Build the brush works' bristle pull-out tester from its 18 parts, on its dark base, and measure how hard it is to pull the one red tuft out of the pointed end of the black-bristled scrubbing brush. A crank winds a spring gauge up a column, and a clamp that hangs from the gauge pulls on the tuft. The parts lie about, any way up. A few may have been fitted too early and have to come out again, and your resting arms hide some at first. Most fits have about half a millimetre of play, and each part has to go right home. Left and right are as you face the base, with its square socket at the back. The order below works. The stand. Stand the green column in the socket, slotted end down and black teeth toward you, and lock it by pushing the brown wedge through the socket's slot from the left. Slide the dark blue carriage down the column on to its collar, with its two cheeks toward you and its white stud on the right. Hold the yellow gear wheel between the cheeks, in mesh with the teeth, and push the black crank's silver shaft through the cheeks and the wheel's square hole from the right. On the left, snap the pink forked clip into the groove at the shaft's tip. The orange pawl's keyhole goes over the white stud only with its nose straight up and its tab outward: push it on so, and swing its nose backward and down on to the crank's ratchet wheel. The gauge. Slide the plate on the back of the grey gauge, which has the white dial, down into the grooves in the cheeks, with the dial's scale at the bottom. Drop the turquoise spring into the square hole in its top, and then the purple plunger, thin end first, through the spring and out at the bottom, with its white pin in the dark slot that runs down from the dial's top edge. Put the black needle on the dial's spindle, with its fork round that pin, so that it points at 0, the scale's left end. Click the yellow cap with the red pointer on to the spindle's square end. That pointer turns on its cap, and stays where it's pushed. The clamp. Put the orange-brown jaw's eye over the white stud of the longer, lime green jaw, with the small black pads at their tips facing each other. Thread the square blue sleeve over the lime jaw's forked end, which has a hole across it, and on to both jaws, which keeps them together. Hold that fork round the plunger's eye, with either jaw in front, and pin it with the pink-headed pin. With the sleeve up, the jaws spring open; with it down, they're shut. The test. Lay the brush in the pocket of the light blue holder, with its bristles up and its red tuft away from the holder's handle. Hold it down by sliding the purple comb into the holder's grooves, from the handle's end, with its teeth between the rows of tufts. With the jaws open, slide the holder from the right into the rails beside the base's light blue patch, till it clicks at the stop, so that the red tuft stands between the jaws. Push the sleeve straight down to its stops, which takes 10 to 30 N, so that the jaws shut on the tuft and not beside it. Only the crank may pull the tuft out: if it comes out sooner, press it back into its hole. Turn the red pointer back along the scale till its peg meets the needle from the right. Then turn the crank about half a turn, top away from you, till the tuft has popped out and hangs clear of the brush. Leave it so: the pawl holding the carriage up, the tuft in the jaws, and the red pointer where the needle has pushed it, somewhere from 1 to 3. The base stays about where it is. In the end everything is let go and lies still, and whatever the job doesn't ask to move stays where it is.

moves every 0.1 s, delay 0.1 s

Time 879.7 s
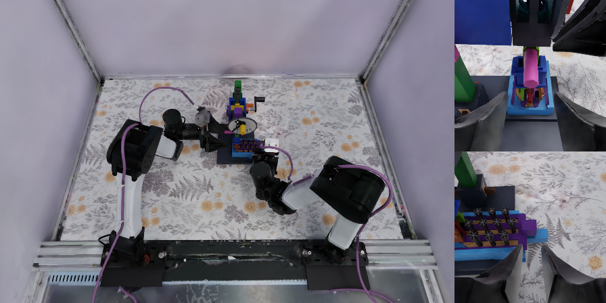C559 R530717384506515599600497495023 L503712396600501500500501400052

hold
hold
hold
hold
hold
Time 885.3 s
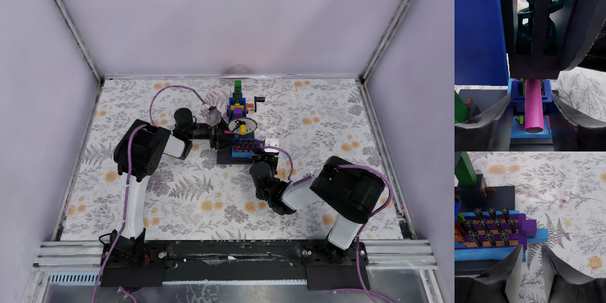C559 R530717384506515599600497495023 L511713396600501499499499400036

L500504500
L500507500
L500510500
L499516498499500500490
L498522497497500501490
L497529495494500502490
L497536493491500503490
L496541491489500504490
L496542490488500505490
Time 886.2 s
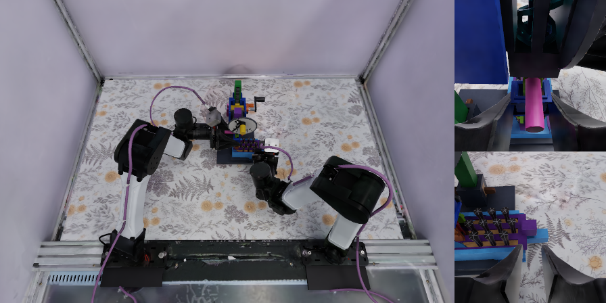C559 R530717384506515599600497495023 L511714396600501499499499400036

L495540490489500505490
L495539490489500504490
L495541489488500505490
L495544488487500505490
L495546487486500506490
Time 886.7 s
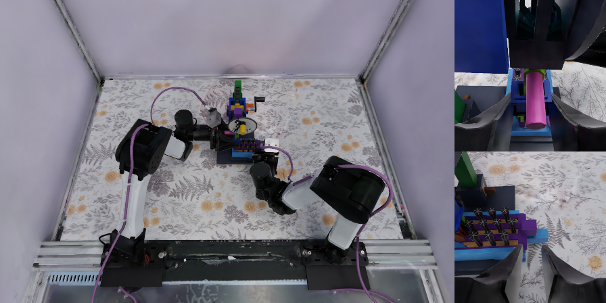C559 R530717384506515599600497495023 L511715396600502500500498400036

L494548486485500506490
L494549486485500506490
L494548486485500506490
L494548486484500506490
L494548486484500506490
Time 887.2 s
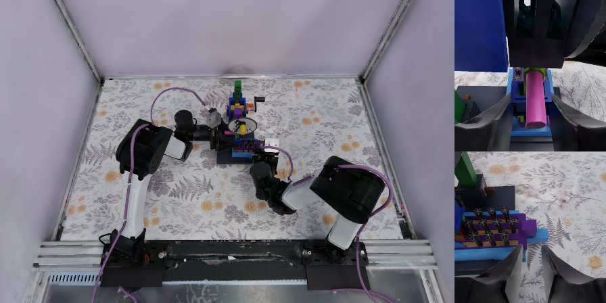C559 R530717384506515599600497495023 L511715396600501500500499400036

L493548486484500507490
L494548486484500507490
L494547487484500507490
L494545487485501506490
L494545487485501506490
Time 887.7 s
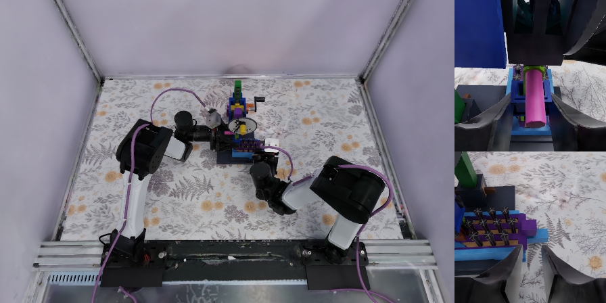C559 R530717384506515599600497495023 L511716396600501500500499400036

L494545487485501506490
L495545486484501507490
L494545486484501507490
L494545486484501507490
L494545487484501507490
L495545486484501507490
L495545486484501507490
L495545487484501507490
L494545487484501507490
L494545487484501507490
L494545487484501507490
L494544487484501507490
L495544486484501507490
L495544486484501507490
L495544486484501507490
L494544487484501507490
L492552483481500508490
L491560480478500509490
L491560480478501509490
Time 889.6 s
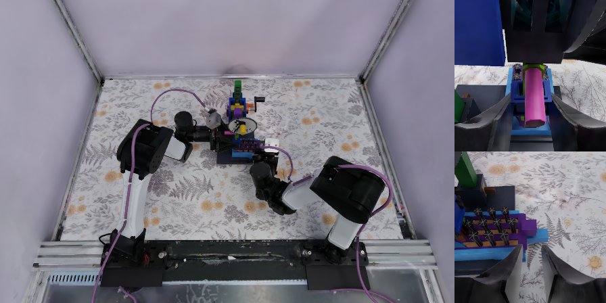C559 R530717384506515599600497495023 L511717396600501501501499400036

L491563478476501510490
L490567475473501511490
L490569473472501512490
L489569474472501512490
L489568475472501511490
L489567475473501511490
L490567475473501511490
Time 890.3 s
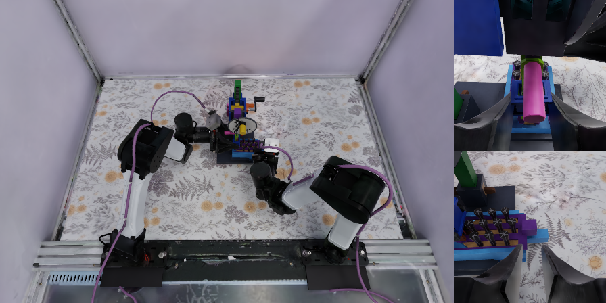C559 R530717384506515599600497495023 L511718396600501501501499400036

L490567475472501512490
L489567475472501512490
L489567475472501512490
L489567475472501512490
L490567475472501512490
L489567475472501512490
L489567475472501512490
L489567475472501512490
L490567474472501512490
L500500500500500500490
hold
L499502499
L500504498
L500504498498500501518
L500504498498500501518
L499504498498500501515
